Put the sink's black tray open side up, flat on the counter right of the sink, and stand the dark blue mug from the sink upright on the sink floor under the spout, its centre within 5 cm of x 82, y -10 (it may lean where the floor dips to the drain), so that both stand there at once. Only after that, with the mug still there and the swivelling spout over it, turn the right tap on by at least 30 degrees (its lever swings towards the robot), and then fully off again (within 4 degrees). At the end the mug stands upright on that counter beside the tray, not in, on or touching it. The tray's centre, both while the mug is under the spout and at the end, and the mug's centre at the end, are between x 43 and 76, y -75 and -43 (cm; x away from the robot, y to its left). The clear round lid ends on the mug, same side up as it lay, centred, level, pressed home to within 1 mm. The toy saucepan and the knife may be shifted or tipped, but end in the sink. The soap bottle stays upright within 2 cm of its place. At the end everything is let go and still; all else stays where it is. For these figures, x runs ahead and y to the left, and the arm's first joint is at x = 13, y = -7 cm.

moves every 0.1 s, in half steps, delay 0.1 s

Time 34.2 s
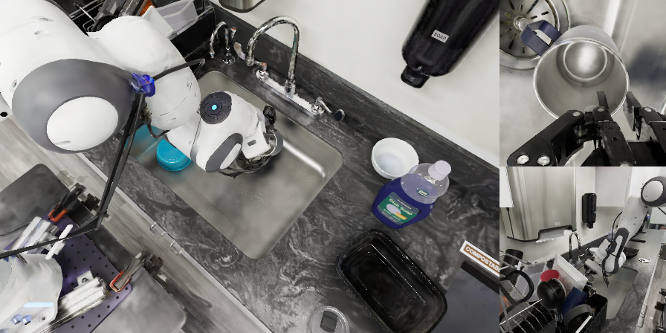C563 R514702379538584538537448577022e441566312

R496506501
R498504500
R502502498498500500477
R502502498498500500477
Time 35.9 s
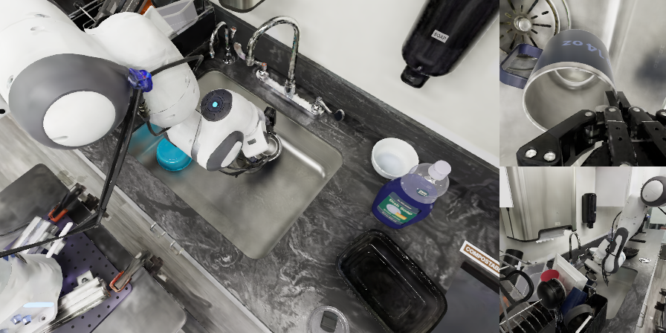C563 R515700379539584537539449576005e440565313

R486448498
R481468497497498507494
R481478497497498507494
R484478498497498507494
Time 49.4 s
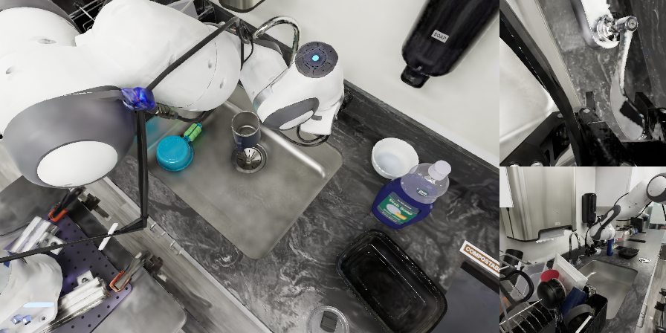C563 R550677374529591530582460541044e446563302

R453488483502508502500
R455488483502508502500
R455488485502508502500
R455488485502508502500
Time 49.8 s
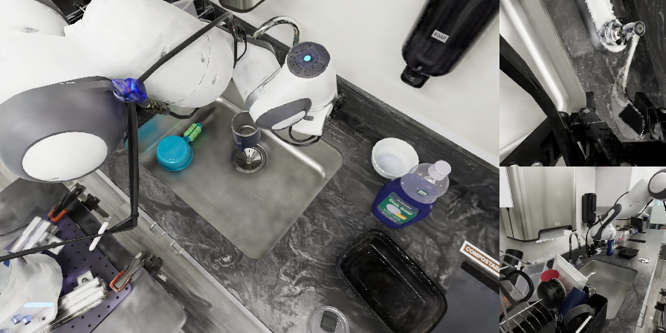C563 R547677374529591530584461537044e444560302

R455490485502508502500
R461490486502506502500
R467490485
R471490484
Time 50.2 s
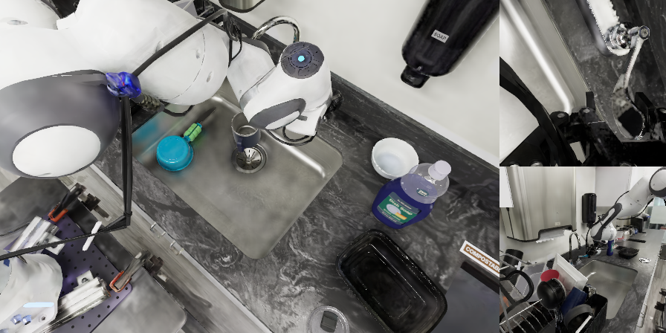C563 R544677374529591531586462534044e443558302

R475490484
R476490486
R476492486
R478498487
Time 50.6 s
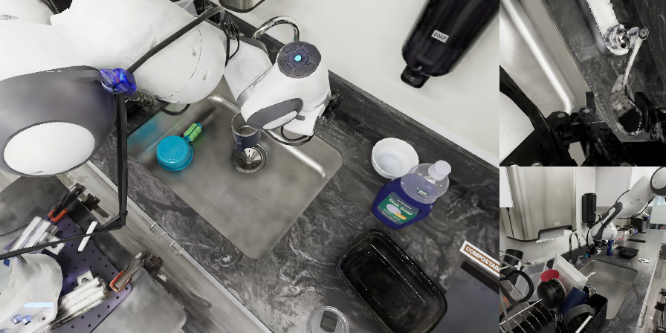C563 R543675373530590531586461533044e442556302

R482506491
R487510494
R491512497
R496512499
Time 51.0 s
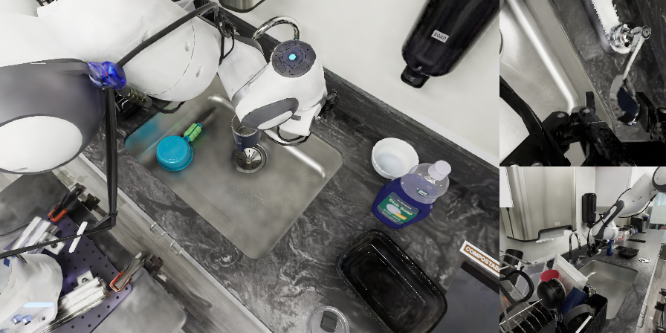C563 R541674372530590531586461533044e441554301

R498510500
R500510500
R502508500
R502508502
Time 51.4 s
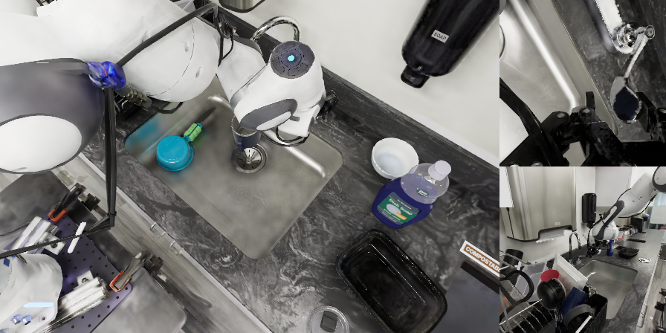C563 R540674372529591530586461533044e441554301

R502506502
R504506501
R504506501
R504504501
R505504503
R505502503
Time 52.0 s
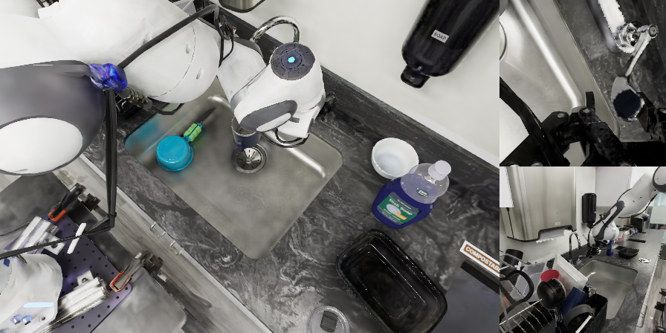C563 R540675371529591530586462533044e441554301

R505498505
R505496507
R507494507
R507492507
